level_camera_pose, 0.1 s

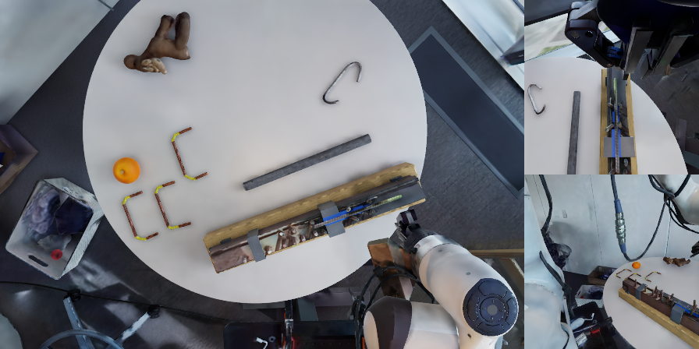R 293 799 -226, 3 100 1, 32 0 -95, 24. Camera 1100, -1 99 -13, 100 1 0
R573700193503600501532500405024

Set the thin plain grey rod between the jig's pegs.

R571689188500600500535500406024
